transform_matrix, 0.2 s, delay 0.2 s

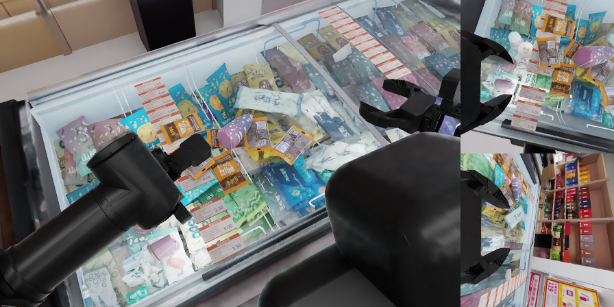R 373 -329 171, 93 26 -26, 27 -96 0, 94. L 366 190 53, 10 -14 -98, -97 -22 -7, 77. Camera 55 204 757, 46 -23 -86, -45 -89 0
right matrix: 0.250 0.273 0.929 0.373 0.070 -0.962 0.264 -0.329 0.966 -0.001 -0.259 0.171; gripper: 0.094
left matrix: 0.203 -0.974 0.104 0.366 -0.966 -0.217 -0.141 0.190 0.160 -0.072 -0.985 0.053; gripper: 0.077

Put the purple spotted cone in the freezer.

left matrix: 0.291 -0.948 0.127 0.407 -0.932 -0.311 -0.187 0.122 0.217 -0.064 -0.974 0.080
